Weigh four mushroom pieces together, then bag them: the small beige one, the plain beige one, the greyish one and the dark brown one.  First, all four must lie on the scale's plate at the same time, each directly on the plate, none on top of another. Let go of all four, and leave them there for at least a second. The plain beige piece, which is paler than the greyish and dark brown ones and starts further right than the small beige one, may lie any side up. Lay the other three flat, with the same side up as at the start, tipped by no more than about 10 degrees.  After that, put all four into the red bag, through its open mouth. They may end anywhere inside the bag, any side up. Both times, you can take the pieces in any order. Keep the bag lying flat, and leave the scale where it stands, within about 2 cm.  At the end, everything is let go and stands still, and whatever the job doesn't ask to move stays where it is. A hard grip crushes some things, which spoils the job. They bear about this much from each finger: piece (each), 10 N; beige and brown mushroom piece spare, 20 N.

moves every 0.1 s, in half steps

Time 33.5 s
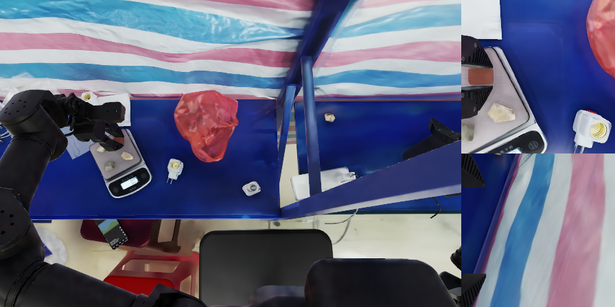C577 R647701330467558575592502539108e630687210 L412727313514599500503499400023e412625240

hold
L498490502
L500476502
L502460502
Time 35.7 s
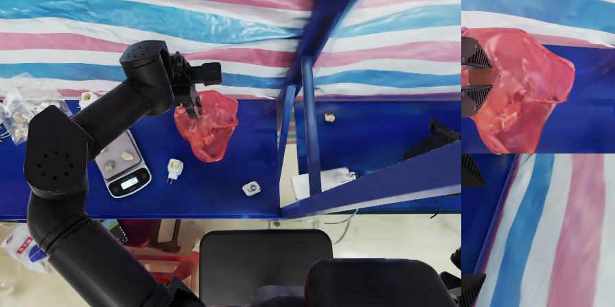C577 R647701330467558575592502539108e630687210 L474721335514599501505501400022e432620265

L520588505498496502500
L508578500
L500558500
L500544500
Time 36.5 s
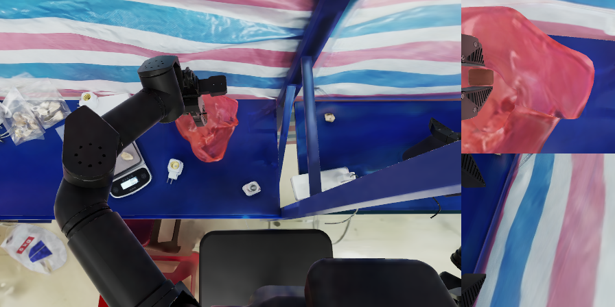C577 R647701330467558575592502539108e630687210 L476737335513599501507500400026e438629269

hold
hold
L500482500
L500466500
L498434500500504500500
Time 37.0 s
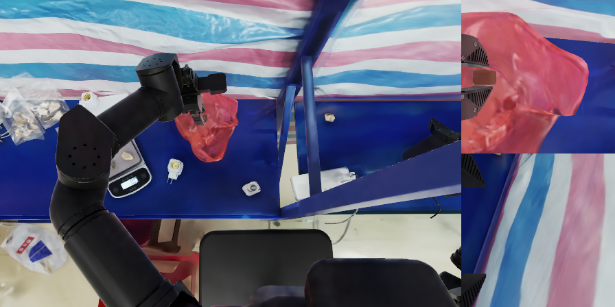C577 R647701330467558575592502539108e630687210 L475732335513599501506500400026e436626268

L496414498500510502500
L457418476500516504500
L419436450500520506500
L388470432500518508506
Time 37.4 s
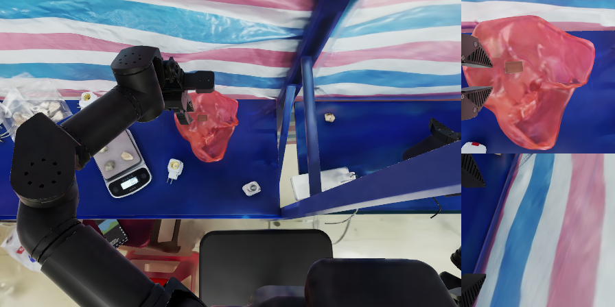C577 R647701330467558575592502539108e630687210 L464718329510600500495500400026e426619260

L390492428500520506506
L388504422500520506511
L384504422500520506508
L392502426500520506515
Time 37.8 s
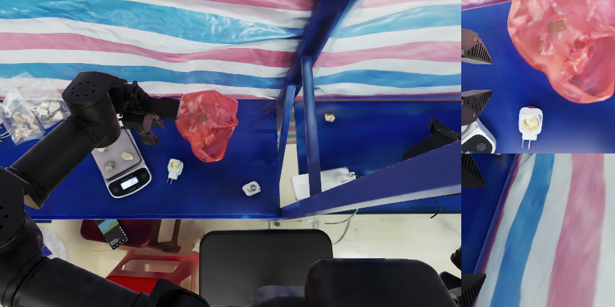C577 R647701330467558575592502539108e630687210 L440718315504600500480500402037e414619243

L394502430500518506512
L409506439500516504508
L419510448500512504500
L438518463502510504500
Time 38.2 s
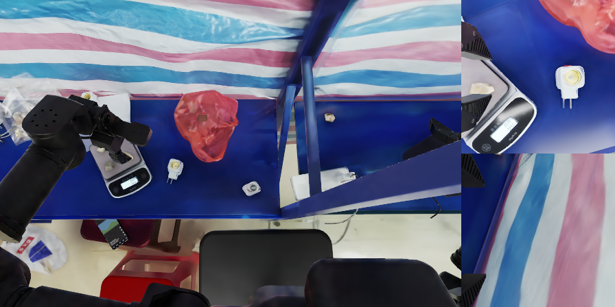C577 R647701330467558575592502539108e630687210 L423719303501600500468500405047e407623229

L453524471502508502500
L477516485
L488508493
hold
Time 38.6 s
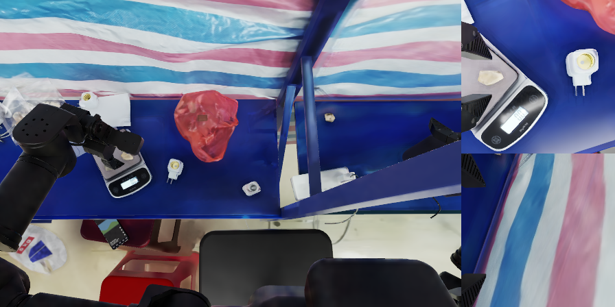C577 R647701330467558575592502539108e630687210 L418722301500600501466501406047e407625226

hold
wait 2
L500514498498500500487
L502528496498500500487
L502532496498500500489
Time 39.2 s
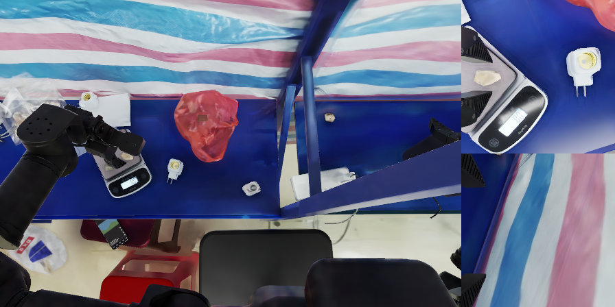C577 R647701330467558575592502539108e630687210 L419725300500600500466500406037e407625228

L500530496
L498518498500498500485
L498508496500498500486
L500502498500500500489
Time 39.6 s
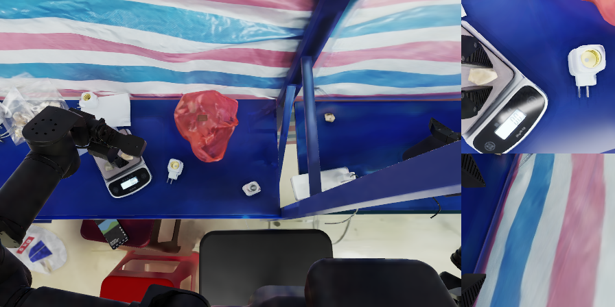C577 R647701330467558575592502539108e630687210 L418728300500600500466500406024e407625229

hold
L502488500
L502476500
L502458502
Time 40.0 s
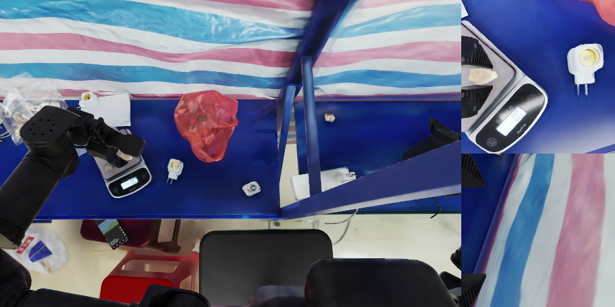C577 R647701330467558575592502539108e630687210 L418725300500600499466499406023e407625228

L502446504
L504464504
L504484504
hold
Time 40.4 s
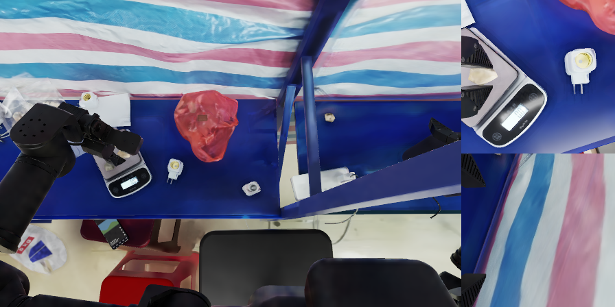C577 R647701330467558575592502539108e630687210 L418720300500600500466500406023e406624226

hold
hold
L525492513500494500500
L549484525500488500500
L586480539500484500500
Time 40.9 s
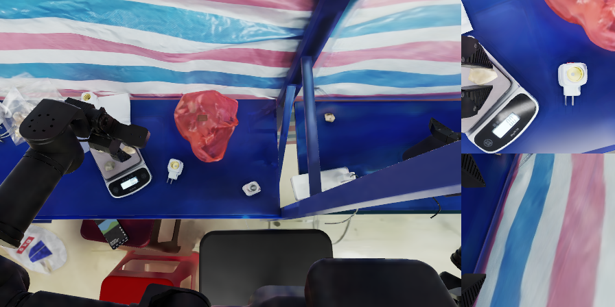C577 R647701330467558575592502539108e630687210 L425718303500600500473500404023e408623229

L606482546500480500500
L621490553500480500500
L621498553500478500500
L623502553500478502500
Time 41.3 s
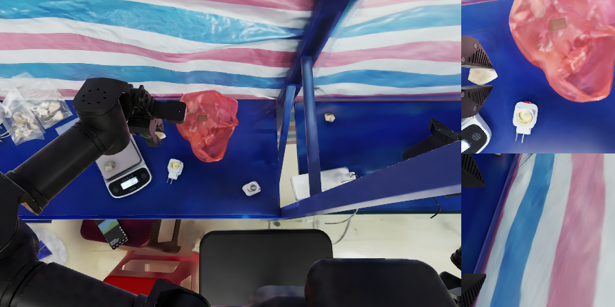C577 R647701330467558575592502539108e630687210 L448716314500600500490500400023e415618245

L623502553500478502500
L621510553500476500500
L615518554500476500500
L580550538500478500500
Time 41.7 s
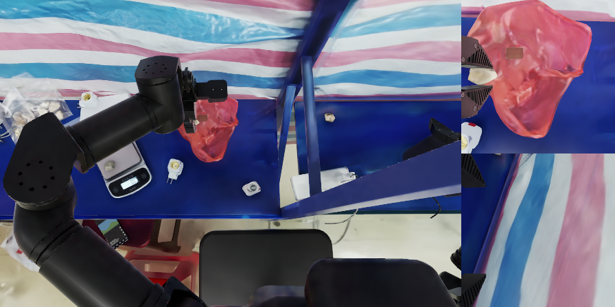C577 R647701330467558575592502539108e630687210 L472718325500600500507500400023e429618262

L549578523500480500500
L512586505498484500500
L504574500498492500500
L498554500
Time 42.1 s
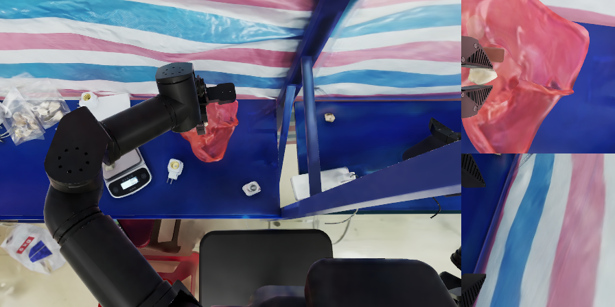C577 R647701330467558575592502539108e630687210 L475733327500600500515500401023e435626267

L502540498
L502520500500500500505
L500508500500500500505
hold
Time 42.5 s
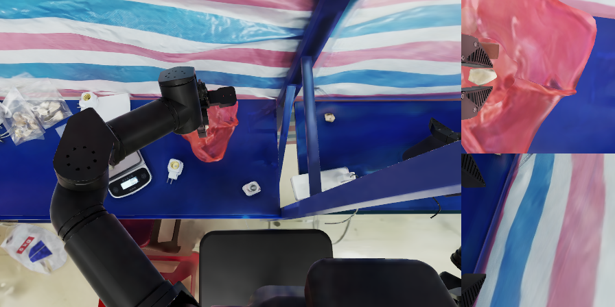C577 R647701330467558575592502539108e630687210 L475737326500600499515500401026e436629268

hold
hold
hold
L500484502
L500466502
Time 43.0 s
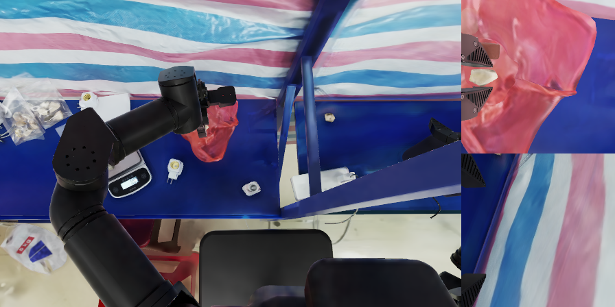C577 R647701330467558575592502539108e630687210 L475735326500600500516500401027e435627268

L498436500500506500500
L498416498500514500500
L459418482502522500500
L422432464502528500500
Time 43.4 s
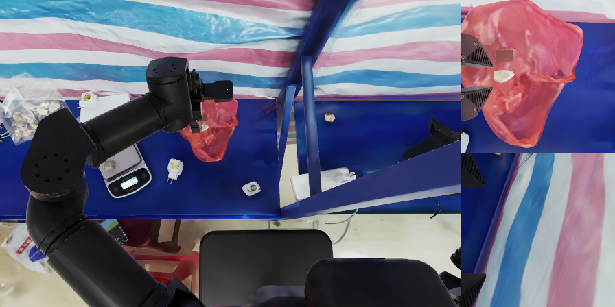C577 R647701330467558575592502539108e630687210 L470720324499600500503500400027e429620262

L389468444498526500505
L387490440498528498505
L381504435498526500512
L383502438500526500510
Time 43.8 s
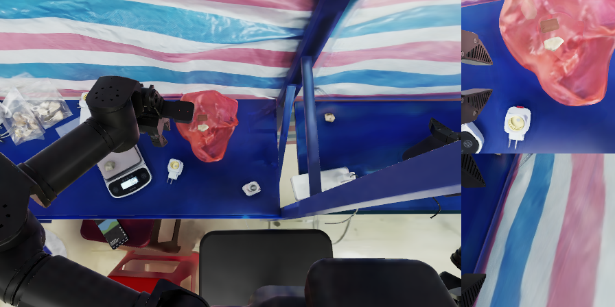C577 R647701330467558575592502539108e630687210 L446718313499600500483500401035e414619244

L385502440500528500515
L381502441498528500511
L385500446498524498518
L389500448500522498514
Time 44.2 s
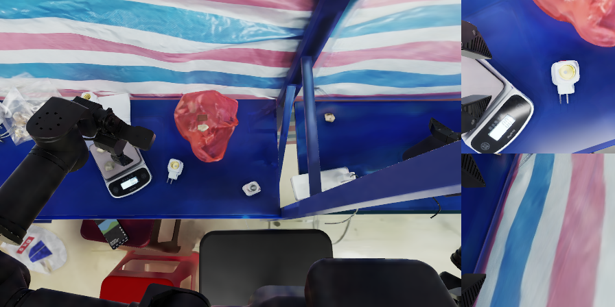C577 R647701330467558575592502539108e630687210 L423719301500600500463500407052e407624228

L402504457500520500510
L414506461500518500500
L435514472500514500500
L449522479500508500500
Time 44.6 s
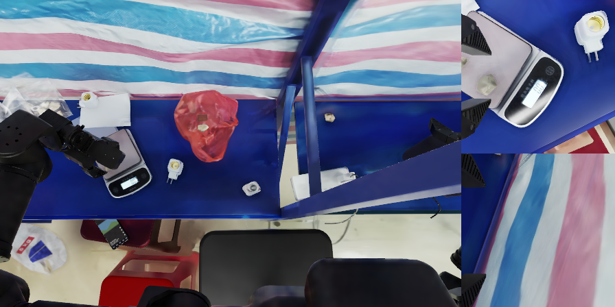C577 R647701330467558575592502539108e630687210 L408721294500600500451500413059e406626222

L475514487
L488506493
hold
hold
